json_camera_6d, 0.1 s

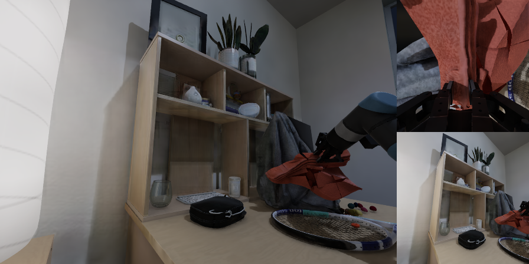R 493 100 658, -2 62 78, -1 78 -62, 21. Camera 239, 3 -99 15
{"arm": {"position": [0.493, 0.100, 0.658], "rotation": [1.000, 0.022, 0.007, -0.013, 0.782, -0.624], "gripper": 0.021}}

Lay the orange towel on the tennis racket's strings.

{"arm": {"position": [0.494, 0.118, 0.659], "rotation": [1.000, 0.023, 0.007, -0.013, 0.780, -0.626], "gripper": 0.000}}
